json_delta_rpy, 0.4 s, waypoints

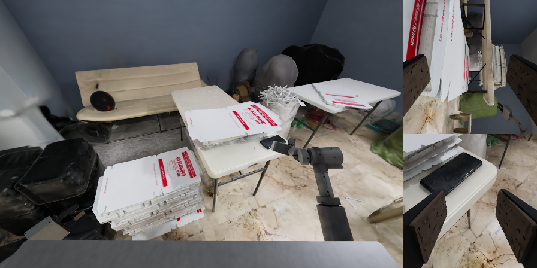R 591 -441 115, 72 -37 -59, -46 -89 0, 44. L 382 655 -148, 85 -52 -7, 4 -7 100, 70. Base. Camera 80 0 629, 77 0 -63, 0 -100 0

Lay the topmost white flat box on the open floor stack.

{"right": {"position": {"x": -0.4, "y": -0.1, "z": -3.1}, "rotation": {"roll": 0.0, "pitch": 0.1, "yaw": 0.0}}, "left": {"position": {"x": -3.9, "y": 1.8, "z": 3.5}, "rotation": {"roll": 0.4, "pitch": 0.2, "yaw": -0.2}}}
